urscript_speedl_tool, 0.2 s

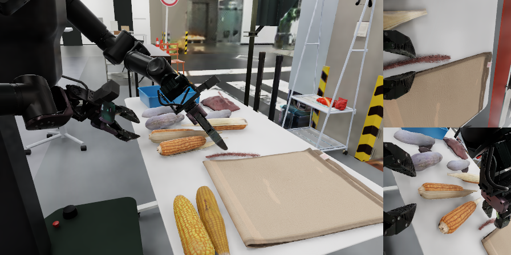R -183 360 814, 64 59 50, 12 56 -82, 56. L 108 392 749, 65 72 -25, -3 -30 -95, 29. Camera 426, 0 40 92, 100 0 0

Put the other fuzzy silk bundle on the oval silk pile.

speedl(in_tool([0.000, 0.000, 0.000, 0.00, 0.00, 0.00]), a=5) # right
rq_move(105) # right
speedl(in_tool([-0.024, 0.000, 0.014, -0.01, -0.02, 0.04]), a=5) # left
rq_move(169) # left
